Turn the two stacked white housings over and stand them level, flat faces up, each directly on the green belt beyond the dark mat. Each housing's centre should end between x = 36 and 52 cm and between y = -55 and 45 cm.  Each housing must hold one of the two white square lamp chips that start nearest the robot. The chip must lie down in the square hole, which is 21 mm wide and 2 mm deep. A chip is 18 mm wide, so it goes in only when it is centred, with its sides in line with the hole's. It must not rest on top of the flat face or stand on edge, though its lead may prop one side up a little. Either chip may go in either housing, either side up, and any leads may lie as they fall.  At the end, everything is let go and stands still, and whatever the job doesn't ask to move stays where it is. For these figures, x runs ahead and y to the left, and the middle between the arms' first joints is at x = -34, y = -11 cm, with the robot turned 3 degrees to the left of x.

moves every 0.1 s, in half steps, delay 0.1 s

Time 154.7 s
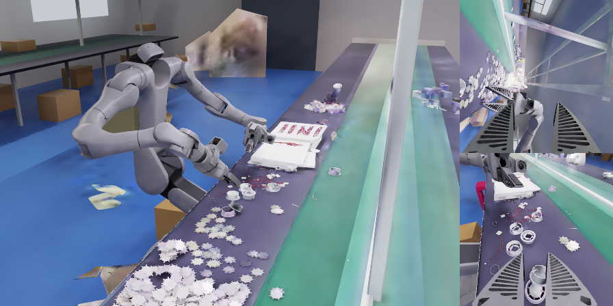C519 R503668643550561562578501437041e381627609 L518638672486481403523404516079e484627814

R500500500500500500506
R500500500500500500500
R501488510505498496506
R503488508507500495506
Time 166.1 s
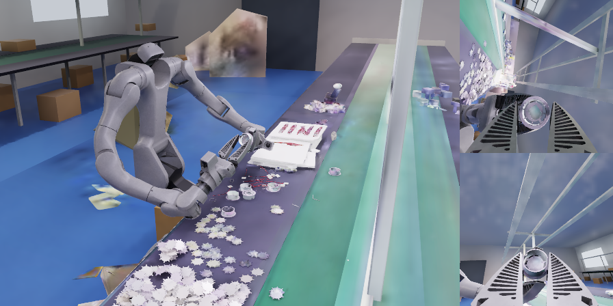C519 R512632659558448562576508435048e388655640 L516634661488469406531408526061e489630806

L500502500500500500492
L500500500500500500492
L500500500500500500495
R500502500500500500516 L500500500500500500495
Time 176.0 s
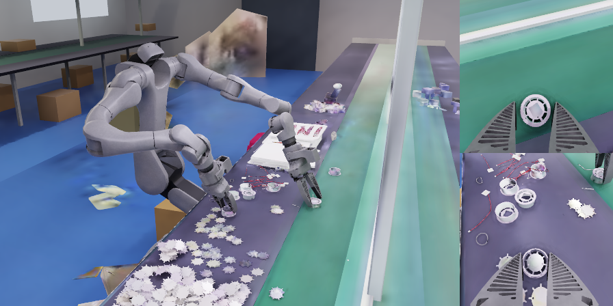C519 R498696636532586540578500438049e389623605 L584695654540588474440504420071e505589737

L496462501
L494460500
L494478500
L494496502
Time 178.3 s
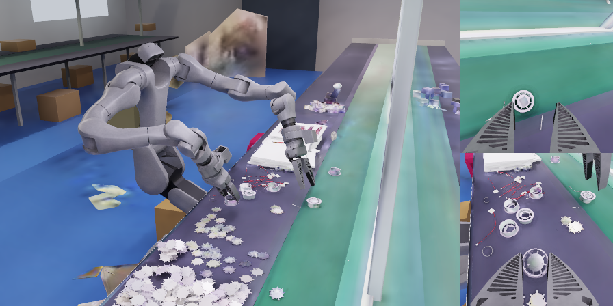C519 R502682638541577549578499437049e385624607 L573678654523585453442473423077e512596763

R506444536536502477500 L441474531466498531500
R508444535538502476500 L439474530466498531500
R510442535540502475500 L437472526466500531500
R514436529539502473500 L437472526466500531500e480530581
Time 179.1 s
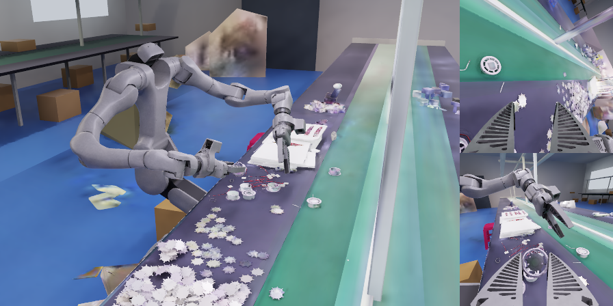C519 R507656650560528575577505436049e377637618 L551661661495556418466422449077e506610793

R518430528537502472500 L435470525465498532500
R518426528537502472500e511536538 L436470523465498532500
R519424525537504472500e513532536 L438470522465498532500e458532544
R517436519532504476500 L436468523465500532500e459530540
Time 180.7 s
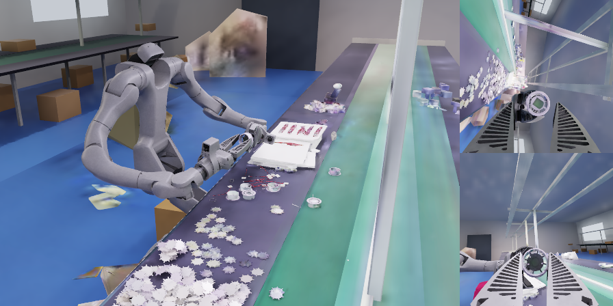C519 R513632660563474573577508437049e381649631 L517638671485481403523404515077e482631812

hold
hold
hold
hold
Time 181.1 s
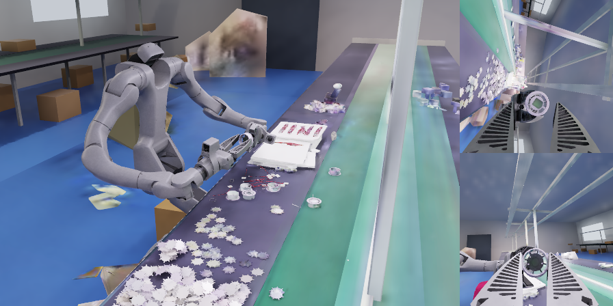C519 R513632660563474573577508437049e381649631 L518638671485481403523404516077e482631812

hold
L497498492
L496494482
L494490466
L490486453
L491484457
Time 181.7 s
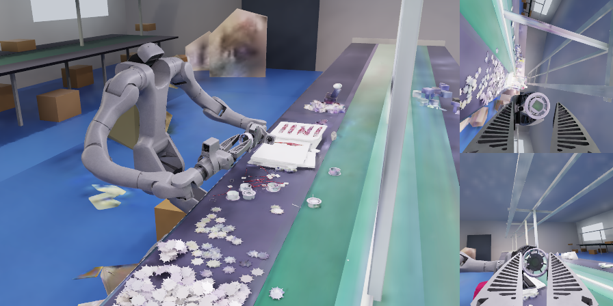C519 R513632660563474573577508437049e381649631 L517637666486481403523404515077e483632811

L494486464
L496492476
L496494482
L496496489
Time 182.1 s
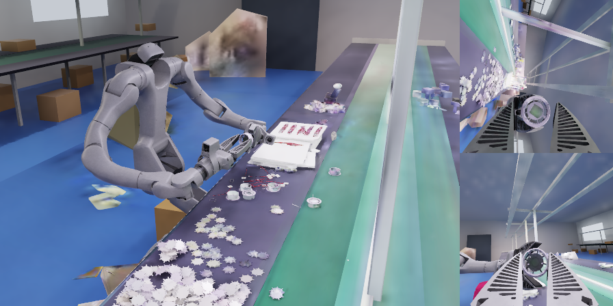C519 R513632660563474573577508437049e381649631 L517635662486481403523404516077e483634808

L495498493
L496498495502500499495
L496498495502500499495
L497500497500500500492
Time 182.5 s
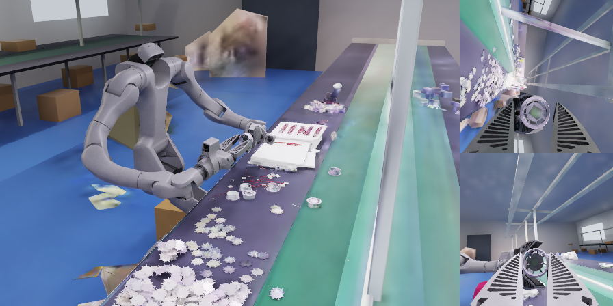C519 R513632660563474573577508437049e381649631 L516634661486481403523404516072e484634808

L497502497500502500492
L497502499500502500492
L499500498500500500492
L500500500500500500492
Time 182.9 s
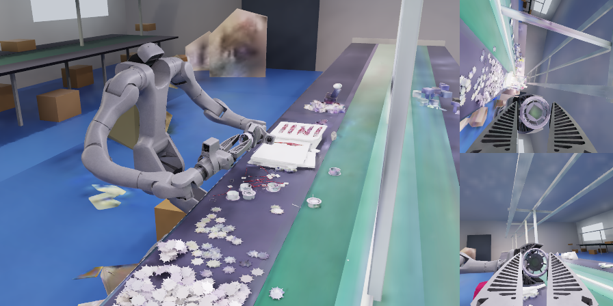C519 R513632660563474573577508437049e381649631 L516635661485481403523404516060e484634808

L500500500500500500492
L500500500500500500492
L500500500500500500495
R500500500500500500516 L500500500500500500495
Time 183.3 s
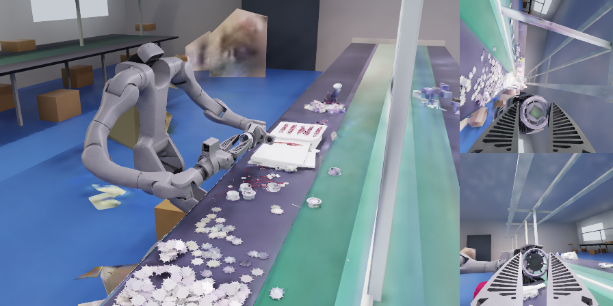C519 R513632660563474573577508437049e381649631 L516635661485481403523404516056e484634808

R500500500500500500516 L500500500500500500506
R500500500500500500511
hold
R494498496e490486484 L506504504501500497500
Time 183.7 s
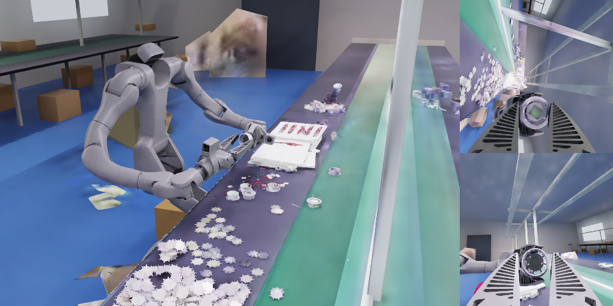C519 R513632660563474573577508437063e381648630 L516635661485481403523404516056e484633808

R490496489e488482479 L512506511
R485504486494496502500 L535516521502498489500
R481510488490492501500 L555526529505496479500
R481520500479486501495 L578536534508494469500
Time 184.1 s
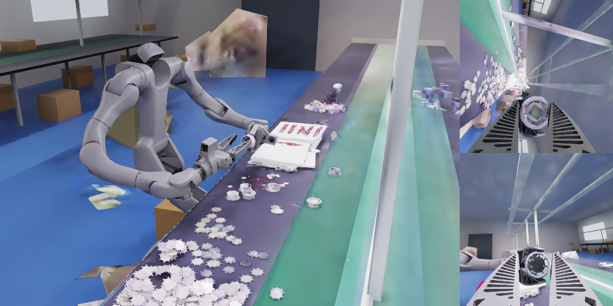C519 R510633658561476576579507439063e381645626 L522639664485485402515402513056e486631807

R486528514473480501495 L591542536510492462500
R488540527465476502492e538462446 L597540534513490459500
R492544532460474501492e543456442 L594538531518490460500e536452504
R492542531458472500492 L591536529523488464500e527450516
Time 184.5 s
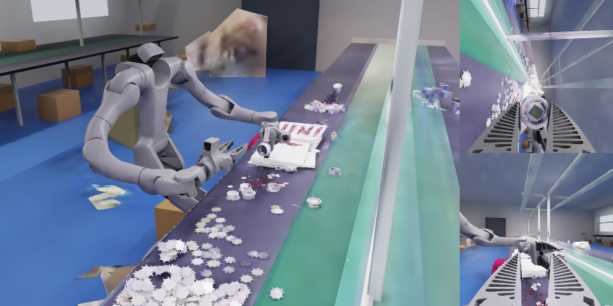C519 R507640663550492586586498450054e385641620 L536648670487496401491401505056e491627806

R494540530460472499492 L596536532528484465500
R496538531460472501492 L589538530530482466500
R497538533462472501492e559460462 L585538529531482468500
R497536533461472499493e559456464 L578538530532484472500
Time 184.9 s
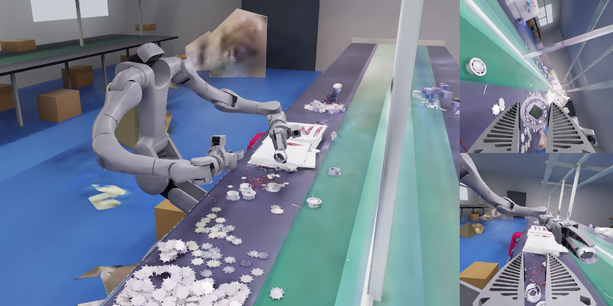C519 R504653672529521594596489473039e397634612 L556658677501521402467408480056e494619810

R502532525458472496495 L576536528536484475500
R500532530459472498500 L575532526539484478500
R501532532460472499500 L572528523539484480500
R500530530461472499500e570446475 L569522520538484482500
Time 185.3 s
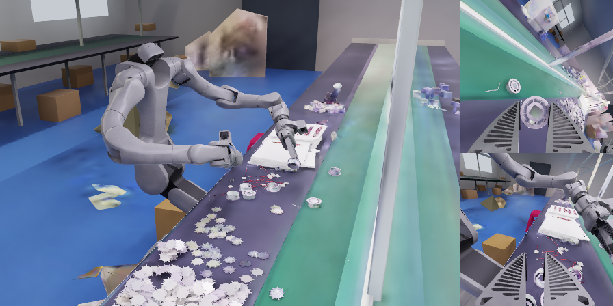C519 R502664679509547588599487497034e409627607 L571667683517546413457424452056e496615810

R505526526461472497500 L566524519539484484500
R509526526460472495500 L563520516541486485500
R506526534461472497500 L562516512541488485500
R506526534461470497500 L559514511540492488500
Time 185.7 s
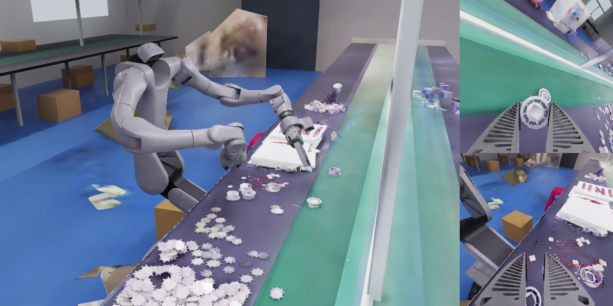C519 R499674686492569572598490520034e423619606 L584674688531567433457447427056e501611804

R508526535461470497500e598438512 L558518515543492489500
R511522532464474496500 L561516517545492488500
R513518531469478496500 L560514513545492490500
R502520529478484499500 L557518512542494492500
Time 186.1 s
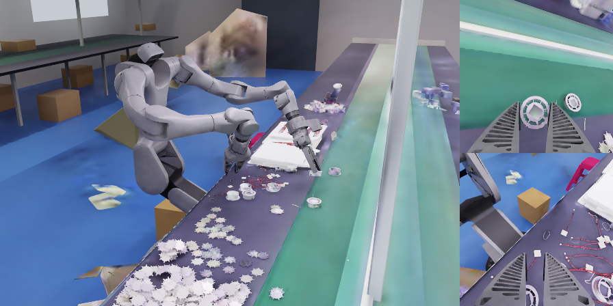C519 R498682692481584550592498538034e438611608 L595681693539583460460476412056e509605790

R505514521487490498500 L554518509539494490500
R501514515496494499500e524472507 L541530507529494492500
R500516513e516468498 L528540501521496495500
R512504511 L513546500510498499500
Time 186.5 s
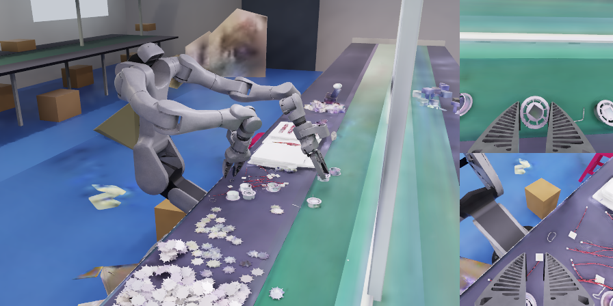C519 R498686695478587545590501543034e445607611 L603689696544588481462499407056e513599775

R507506513 L501542497
R498512513 L497532503
R498516511e510476499 L492528507
R495518510e512470498 L495514504
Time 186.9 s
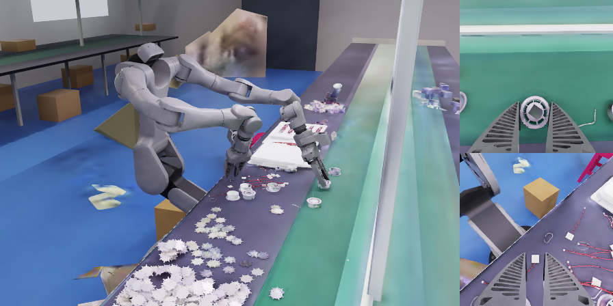C519 R498688697478587545590500543034e446605611 L602694696544588481462499407056e513600771

R510504509 L497510503
R505506509 L501504502
R499512509
R498514505e509484501 L503500501501500497517
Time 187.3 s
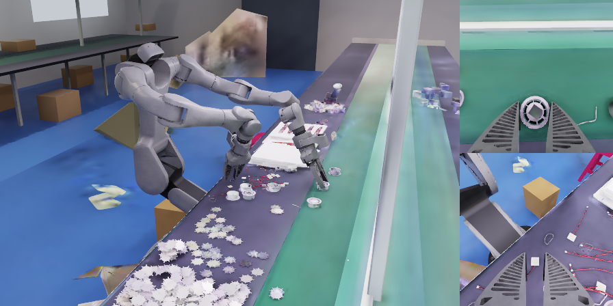C519 R498690699479587545590500543034e448602612 L601696696544588481462499407056e512601772

R499514503e509478501 L503500503501500497517
R509502501 L501500504500500500511
R507504502
R501506502 L500482500
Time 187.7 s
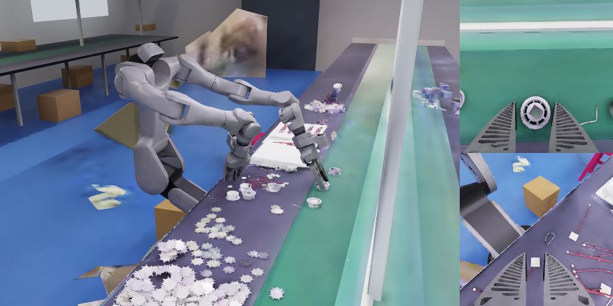C519 R498693699479587545590500543034e449600612 L602696696544588481462500407071e513601773

R499508503 L500464500
R499508503e506484500 L499452496
R498506501e509478501 L499452496
R507494502 L498470494
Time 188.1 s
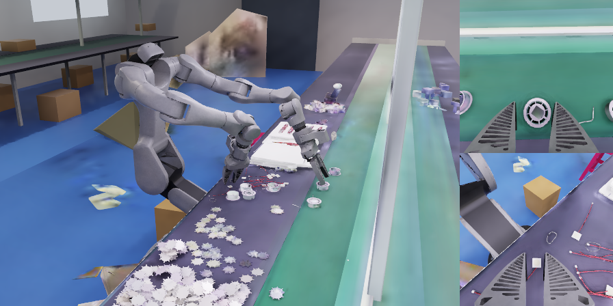C519 R497695699478587545590501543034e449600612 L602690697544588482462500407071e513600773

R505496502 L499486496
L497496497
L496496495
L498496494
L498496494
L499498496
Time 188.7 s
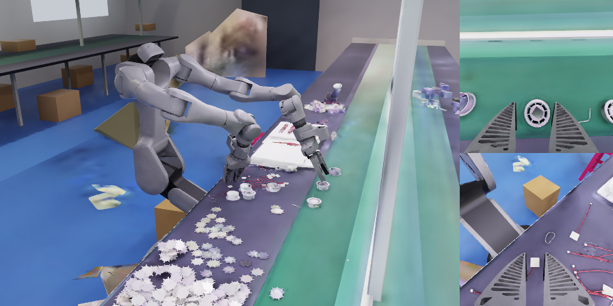C519 R498695700479587545590500543034e450598612 L602688697545588482462500407071e513599774

hold
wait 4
R498508501500502500495
R496516501500506500495
R494520502498504501492
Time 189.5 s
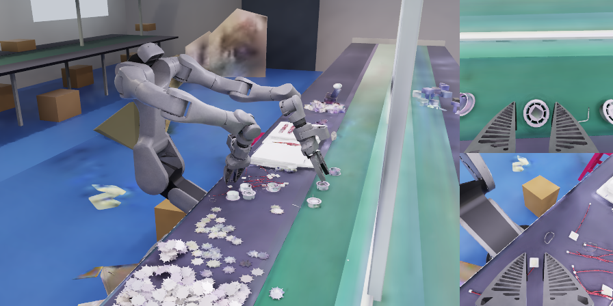C519 R498695700480587545591499542029e450598612 L602687696544588481462499407071e513598773

R494518500498502501492
R499514496500500500492
R501512491
R500508489e504490501
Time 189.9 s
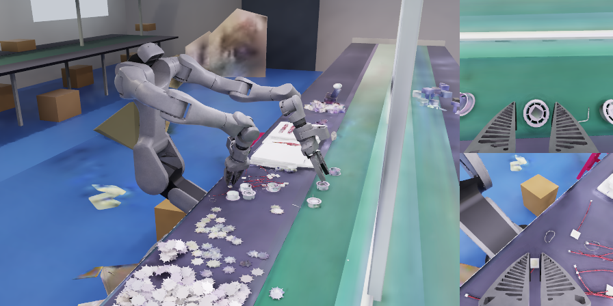C519 R498697700480587545591499541019e450599612 L602687696544588481462499407071e513598773

R499508490e504486501
R502502495
R502502495
R503502497
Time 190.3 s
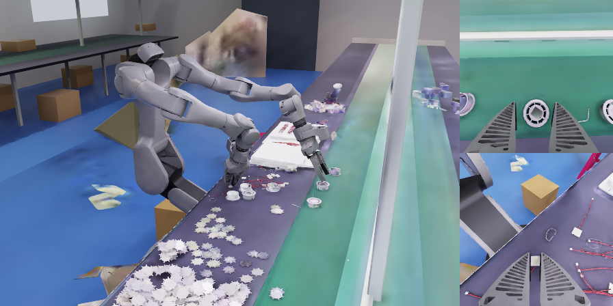C519 R498698699480587546591500541018e450597612 L602687696544588481462499407071e513598773

R501502497
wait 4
R501502497498500501495
R501502497498500501495
R501502497498500501495
R499500496500500500495
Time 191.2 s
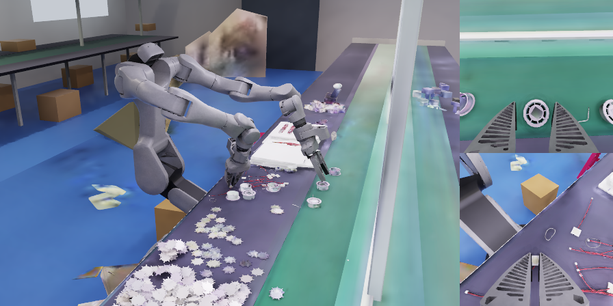C519 R499698699480587545591500541013e450597612 L602687696544588481462499407071e513598773

R499500496500500500495
hold
hold
hold
